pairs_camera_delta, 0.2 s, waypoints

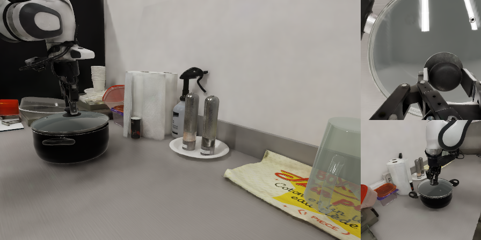R -363 -34 763, -2 95 30, -63 -25 74, 45. Camera 329, 5 -97 -25

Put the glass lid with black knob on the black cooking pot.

position x=-1 y=+7 z=-3 rotation rx=-0.2 ry=+0.3 rz=+0.0 grip=-40
